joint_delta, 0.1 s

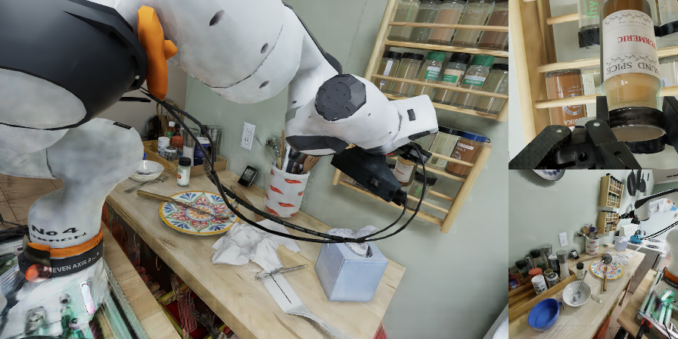R joints 59 -50 -83 -133 14 194 -57, 589 -365 374, 94 -10 -31, 15 98 12, 41. Camera -86 -517 503, 69 62 -37, 71 -68 18

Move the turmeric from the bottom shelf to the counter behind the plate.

R444585553451542491547484
